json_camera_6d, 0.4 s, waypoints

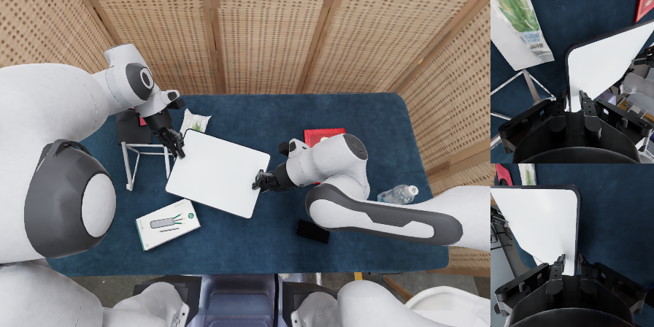R 49 75 762, -60 34 73, 80 33 50, 25. L -221 -36 785, 29 77 57, 76 17 -63, 24. Camera 857, 0 -37 -93
{"right": {"position": [0.049, 0.075, 0.762], "rotation": [0.066, -0.880, 0.470, 0.801, 0.328, 0.501], "gripper": 0.025}, "left": {"position": [-0.221, -0.036, 0.785], "rotation": [0.582, -0.614, 0.533, 0.759, 0.174, -0.628], "gripper": 0.024}}

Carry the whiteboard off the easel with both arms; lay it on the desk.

{"right": {"position": [0.125, 0.115, 0.777], "rotation": [0.141, -0.783, 0.606, 0.757, 0.480, 0.444], "gripper": 0.000}, "left": {"position": [-0.129, -0.015, 0.822], "rotation": [0.637, -0.455, 0.622, 0.742, 0.143, -0.656], "gripper": 0.000}}
